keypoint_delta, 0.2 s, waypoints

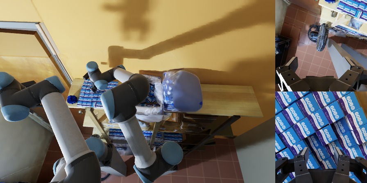R -318 1076 661, -8 100 1, 54 3 84, 48. L -517 772 341, 0 100 3, 96 0 28, 85. Camera 1126, 0 86 51, 100 0 0

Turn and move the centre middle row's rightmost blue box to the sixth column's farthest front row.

R477506521535502482494498510 L500500500500500500500500500
